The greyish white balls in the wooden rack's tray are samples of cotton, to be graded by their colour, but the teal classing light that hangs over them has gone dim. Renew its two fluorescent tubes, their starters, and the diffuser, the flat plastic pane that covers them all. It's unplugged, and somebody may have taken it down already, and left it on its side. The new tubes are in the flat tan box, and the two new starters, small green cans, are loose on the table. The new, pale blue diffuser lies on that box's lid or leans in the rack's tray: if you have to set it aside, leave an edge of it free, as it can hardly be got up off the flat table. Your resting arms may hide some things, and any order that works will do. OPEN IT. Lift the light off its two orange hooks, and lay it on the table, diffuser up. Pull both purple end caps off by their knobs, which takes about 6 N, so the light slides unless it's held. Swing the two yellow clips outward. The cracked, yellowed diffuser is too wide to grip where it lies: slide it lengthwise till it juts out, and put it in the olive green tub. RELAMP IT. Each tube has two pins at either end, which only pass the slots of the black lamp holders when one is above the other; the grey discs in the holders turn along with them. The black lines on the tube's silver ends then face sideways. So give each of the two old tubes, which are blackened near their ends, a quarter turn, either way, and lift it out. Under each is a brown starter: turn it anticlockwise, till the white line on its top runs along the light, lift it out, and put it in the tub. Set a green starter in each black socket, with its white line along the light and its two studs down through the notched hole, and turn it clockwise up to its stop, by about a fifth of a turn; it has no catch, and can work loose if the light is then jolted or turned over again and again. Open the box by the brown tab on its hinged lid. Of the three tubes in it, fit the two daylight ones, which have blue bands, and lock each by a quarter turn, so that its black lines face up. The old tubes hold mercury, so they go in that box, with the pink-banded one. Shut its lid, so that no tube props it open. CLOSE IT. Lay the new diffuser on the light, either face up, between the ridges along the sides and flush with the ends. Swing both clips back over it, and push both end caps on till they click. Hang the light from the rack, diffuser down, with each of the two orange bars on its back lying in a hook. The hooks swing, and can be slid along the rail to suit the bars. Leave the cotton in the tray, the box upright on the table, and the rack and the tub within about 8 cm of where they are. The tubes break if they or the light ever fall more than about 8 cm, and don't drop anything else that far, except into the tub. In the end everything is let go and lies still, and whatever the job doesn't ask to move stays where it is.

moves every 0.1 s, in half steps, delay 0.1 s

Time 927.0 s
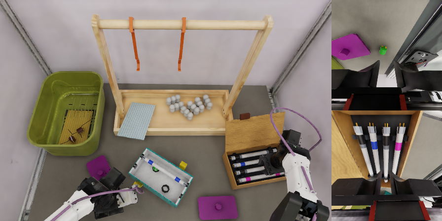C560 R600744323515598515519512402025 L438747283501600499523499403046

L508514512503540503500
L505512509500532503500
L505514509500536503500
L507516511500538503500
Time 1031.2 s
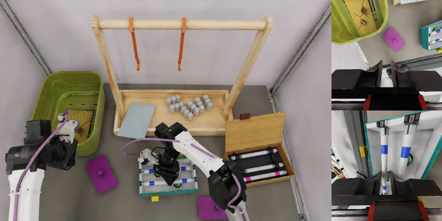C560 R501743306467579449491551585026 L415702316511591539597500474026

R495494496504502501473
R496490499503502503473
R499492502503500503483
R501496506502500501485
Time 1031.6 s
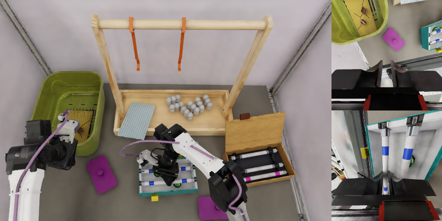C560 R500742304466579450493551586016 L415702316511591539597500474026

R502496504502500501485
R500496503502500501485
R494500516519500503490
R490504531536502504490
R488504534552502507490
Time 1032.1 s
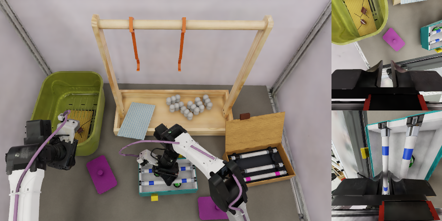C560 R500743305465580451493549587016 L415702316511591539597500474026

R488504537562502507490
R488502537567504507490
R485500540567504507490
R485498540570506506490
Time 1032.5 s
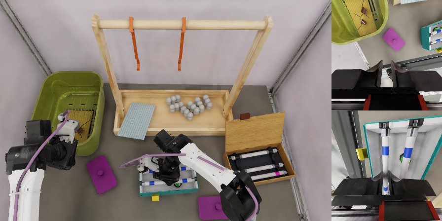C560 R500742305464589471490527596016 L415702316511591539597500474026

R484496541570508506490
R482494540569510508490
R483490543570510509490
R482488547570512509490
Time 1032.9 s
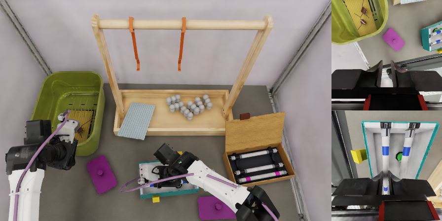C560 R501742304462593496489499599016 L415702316511591539597500474026

R482484547571512512490
R485488537560510509490
R490492528549508507490
R491492521537506505490
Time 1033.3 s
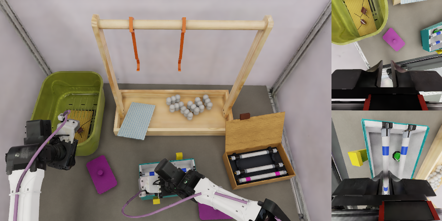C560 R501743303460589520488473596016 L415702316511591539597500474026

R491494521530506504490
R491494524523506504490
R491494526519508503490
R490494528516508503490
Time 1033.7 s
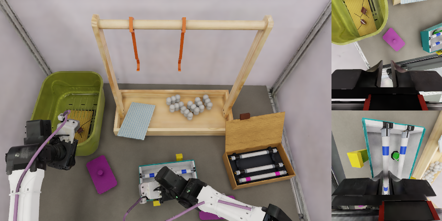C560 R501743303459588525488467594016 L415702316511591539597500474026

R490494528514508502490
R490494528514508502514
R490494528514508502512
R491494526513506503511
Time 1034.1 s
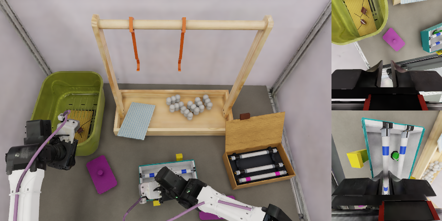C560 R501743303459587527489465593021 L415702316511591539597500474026

R493498518509504502500
R497502513504504501500
R498504509
R507492501
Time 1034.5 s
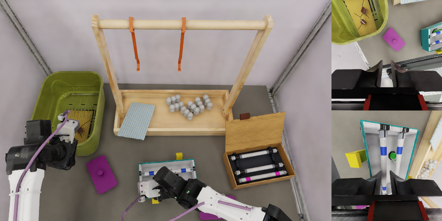C560 R500741306458585532491461592027 L415702316511591539597500474026

R515480492
R515482492
R515482492
R513484490
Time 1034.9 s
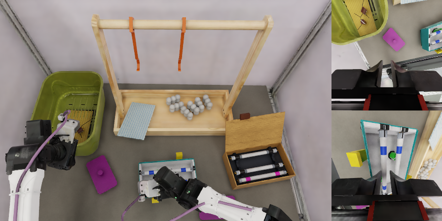C560 R500741306458585533492460591027 L415702316511591539597500474026

R512488492
R510488491
R509488492
R509490492
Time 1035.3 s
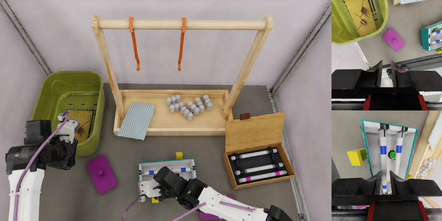C560 R501740305458585533492460591027 L415702316511591539597500474026

R505494494
R501498496
R498502496
R497502497
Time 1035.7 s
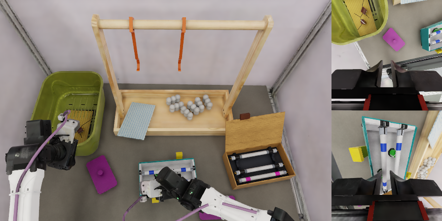C560 R502739305459585533492460591027 L415702316511591539597500474026

R497504497
R497504497
R497504497
R497502500
R497502500
R497502497
R498504499
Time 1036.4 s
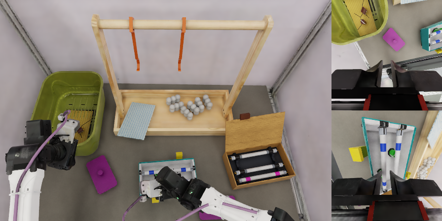C560 R502738305459585533492460591027 L415702316511591539597500474026

R500506497
R500506497
R518496484495500493500
R537486471492500488500
R534484481481502479500
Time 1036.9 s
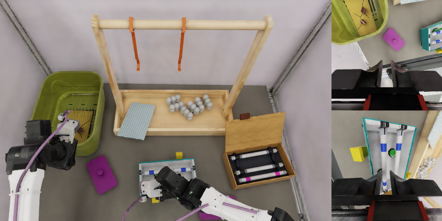C560 R502738304460586532491462592027 L415702316511591539597500474026

R523480498472506474500
R491478529475508480500
R479494545477510481500
R492510532480510483500
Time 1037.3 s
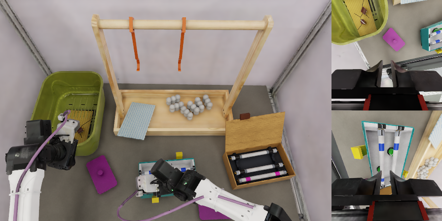C560 R500734307467591525489470595027 L415702316511591539597500474026

R502508510485506487500
R512504495491504492500
R516502490494502495473
R514502493495504496473
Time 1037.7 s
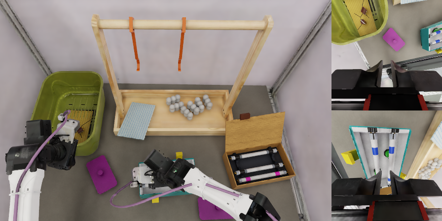C560 R499735310472594520490476597017 L415702316511591539597500474026

R511500496497504497483
R511500496
R507500498
R506500499
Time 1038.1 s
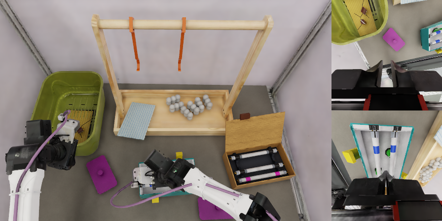C560 R500735309473594520490477597000 L415702316511591539597500474026

R496510507500502503500
R487522513503500505500
R484534513
R484546513
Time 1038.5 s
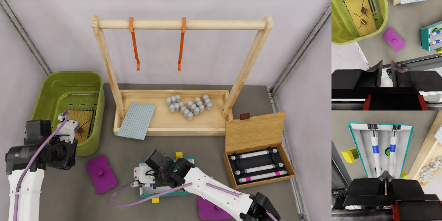C560 R499735310473594520492477597000 L415702316511591539597500474026

R489548507
R495550503498498496500
R495544503
R497542503
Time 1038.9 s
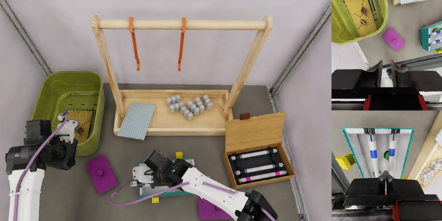C560 R498739311472594520492477597000 L415702316511591539597500474026

R499536502
R500538500
R500538500
R502542501498498496500
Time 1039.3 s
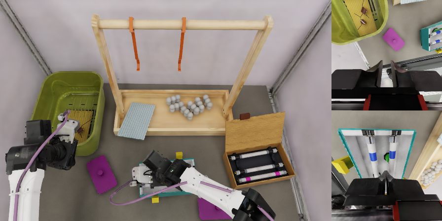C560 R497741312472594520492476597000 L415702316511591539597500474026

R502544501
R502538501
R501530498
R501524498
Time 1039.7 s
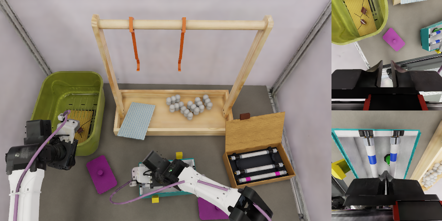C560 R497744312473594520492477597000 L415702316511591539597500474026

R503522497
R504522495
R505522497
R505520497
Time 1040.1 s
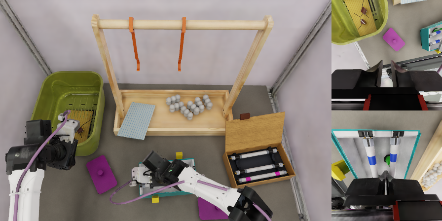C560 R497745312473594520492477597000 L415702316511591539597500474026

R501512498
R499506502
hold
hold
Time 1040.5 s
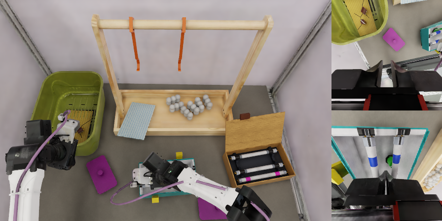C560 R497747312473594520492478597000 L415702316511591539597500474026

hold
hold
hold
R496500499
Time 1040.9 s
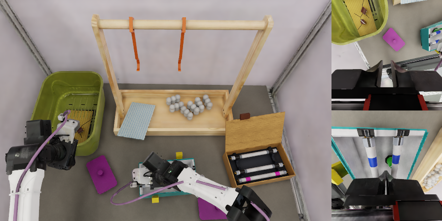C560 R497747312473594520491477597000 L415702316511591539597500474026

R488500498
R483500502500498500500
R479496503
R474488507502498504500
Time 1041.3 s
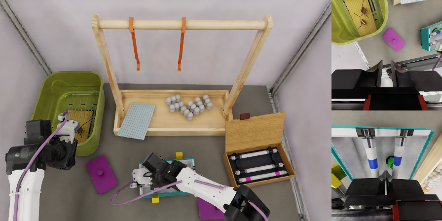C560 R497749312475595518490479597000 L415702316511591539597500474026

R468480504503496505500
R463478503505496507500
R460478501505494507500
R460480501505494507500
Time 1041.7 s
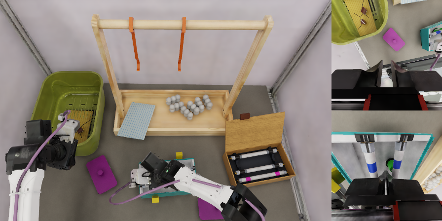C560 R496749312475595518490479597000 L415702316511591539597500474026

R462480502505496507500
R463480503505496507500
R461478504505496507500
R465478505505496507500
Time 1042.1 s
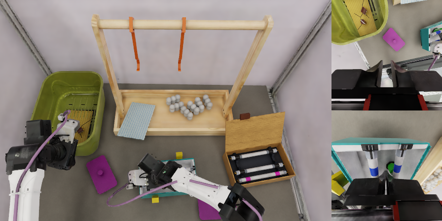C560 R493749312474595518488478597000 L415702316511591539597500474026

R471478504505498507500
R477478499503498505500
R478478495503496505500
R476478491503496505500
R476478488503496505500
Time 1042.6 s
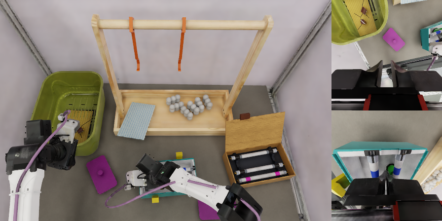C560 R491749311474595518486478597000 L415702316511591539597500474026

R476478488503496505500
R478478489503496505500
R483460489505498509500
R487444487507498514500
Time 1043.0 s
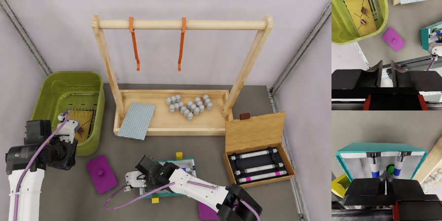C560 R491749311473595518485477596000 L415702316511591539597500474026

R490426484509498518500
R496414483509498520500
R499408486511500522500
R502414486510500519500
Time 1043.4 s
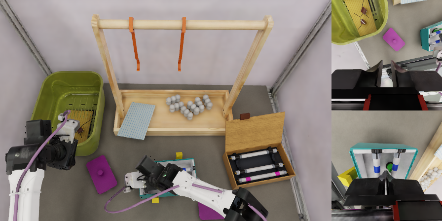C560 R490743310468592521485473595000 L415702316511591539597500474026

R503440487507500514500
R502462486504500508500
R503478487
R502484488
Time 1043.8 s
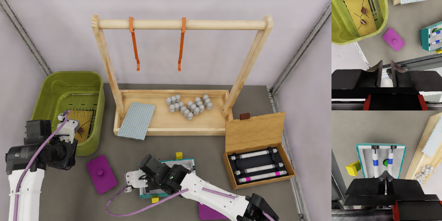C560 R490736310462589524487469594000 L415702316511591539597500474026

R502482488
R499480489
R500482490
R501484493
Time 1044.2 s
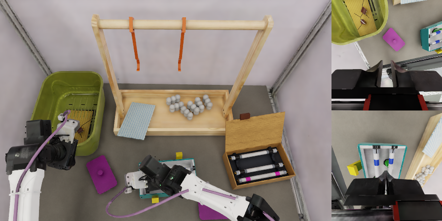C560 R490735309462589524486469594000 L415702316511591539597500474026

R503492497
hold
R501504498
hold
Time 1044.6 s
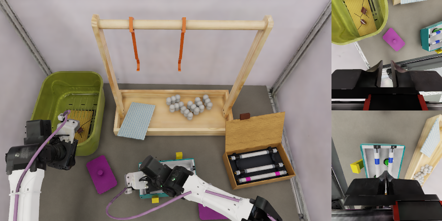C560 R490733308461589525487468594000 L415702316511591539597500474026

hold
hold
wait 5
R510508500489498491535
R518514500478498482535
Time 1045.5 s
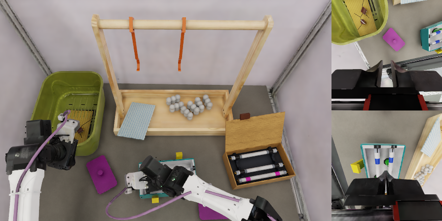C560 R490733308461589524487469594002 L415702316511591539597500474026

R516512506473498480529
R508506515471498481500
R510500519473498483500
R510498516473496483500
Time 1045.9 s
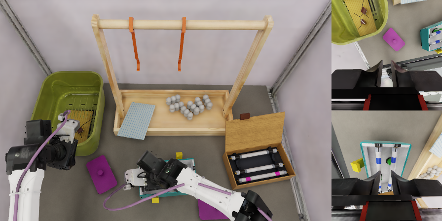C560 R491735309469594514486481597034 L415702316511591539597500474026

R510498513473494483500
R511500512471494481500
R501498521476496485500
R492498532482496490500
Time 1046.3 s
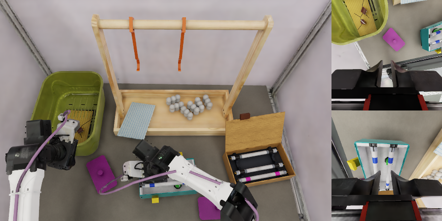C560 R491735312476597504485493599034 L415702316511591539597500474026

R495498525487496494500
R503498513490496497500
R510498500493496496500
R507496501496496499500
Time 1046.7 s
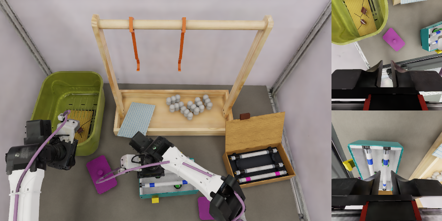C560 R489736315479598499486498599034 L415702316511591539597500474026

R498506509497496503500
R491516514501496506500
R493526512501496506500
R493538512
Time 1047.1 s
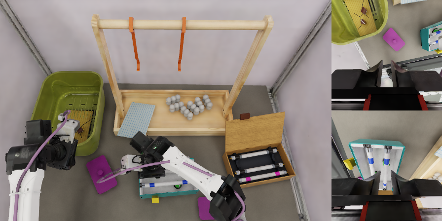C560 R489736315479598498485499599034 L415702316511591539597500474026

R498546506
R502542504500498500500
R501534506
R499524507
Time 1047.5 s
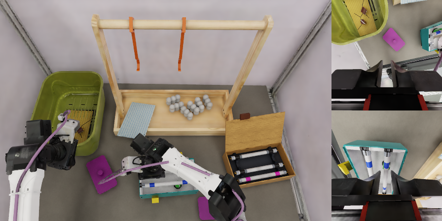C560 R489741315479598497484499599034 L415702316511591539597500474026

R499522507
R502524504500498500500
R505528504
R506528502
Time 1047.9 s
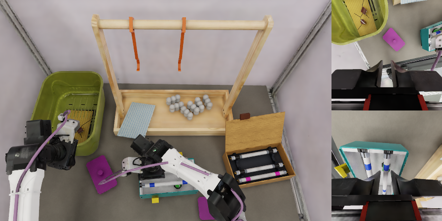C560 R489743315479598498484499599034 L415702316511591539597500474026

R503524503
R505520504
R502512507
R501510506
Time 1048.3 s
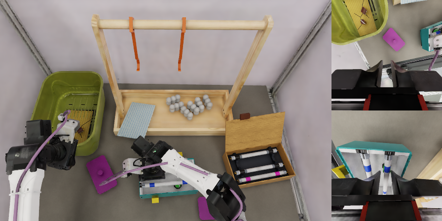C560 R489744315479598497484499599034 L415702316511591539597500474026

R503510505
R503510505
R505510504
R503510503
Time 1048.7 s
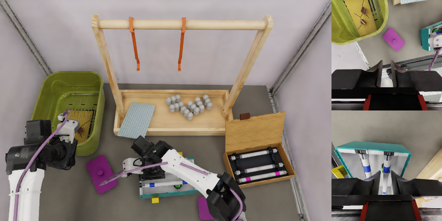C560 R490745316479598498484499599034 L415702316511591539597500474026

R500508500
R498504499
hold
hold
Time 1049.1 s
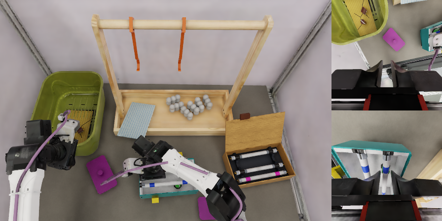C560 R490746316479598498483499599034 L415702316511591539597500474026

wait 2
R501502498498502499493
R501500498498502499493
R500500500498502499495
hold
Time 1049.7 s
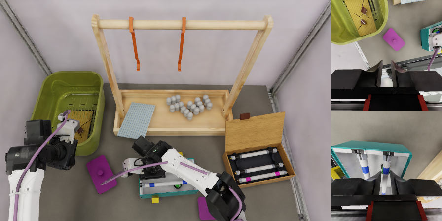C560 R490746316479598497483499599028 L415702316511591539597500474026

R500496500
R500494500
R500492500500500500492
R500492500500500500492
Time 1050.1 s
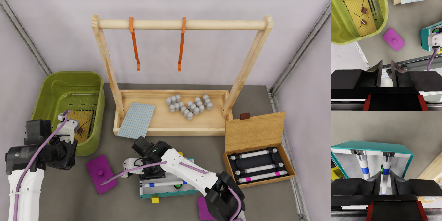C560 R490747316480598497483500599026 L415702316511591539597500474026

R499492502500500500493
R499492502500500500495
R499494502502500501495
R499494502502500501495
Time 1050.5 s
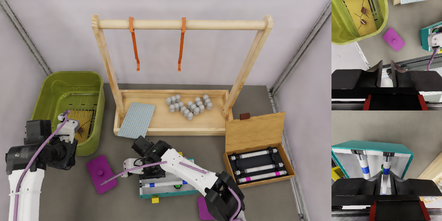C560 R490747316480598496483500599025 L415702316511591539597500474026

R499496502502512501505
R497496503502522501500
R497496503502528501500
R498496506502530501500
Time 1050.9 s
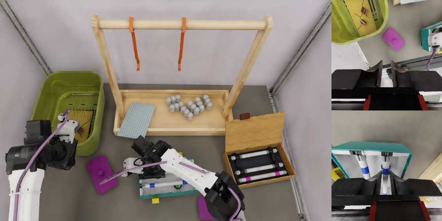C560 R490747315480598496489502599025 L415702316511591539597500474026

R498496509503530503500
R498496509504530501500
R498496509504526501500
R500498510507522501500
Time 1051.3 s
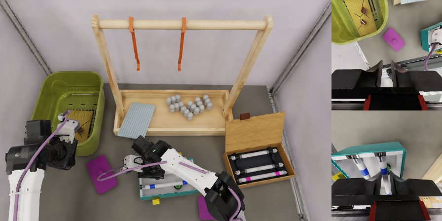C560 R490746314479598497501503600025 L415702316511591539597500474026

R500498510507516501500
R500498510507512501500
R500498510507510501500
R500498510507508501500
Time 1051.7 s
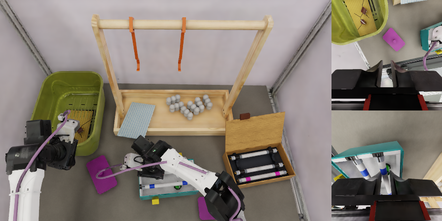C560 R490746315480598498506503600025 L415702316511591539597500474026

R500498510507506501500
R501498508506504502500
R499498507504502501514
R501496506
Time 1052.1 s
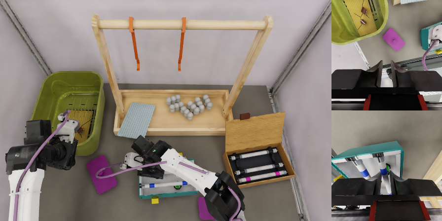C560 R490747315480598500508502600026 L415702316511591539597500474026

R499496504
R503496500502498501490
R504498498500498500489
R504496495500498500491
